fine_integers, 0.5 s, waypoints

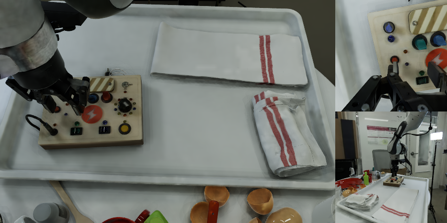R 631 -264 59, 3 3 -100, 12 99 3, 50. Camera 885 -80 534, -46 2 -89, 1 100 2
63130,-26359,5937,1890,31109,466,4973

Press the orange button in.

63094,-26269,5003,1995,31123,445,5006
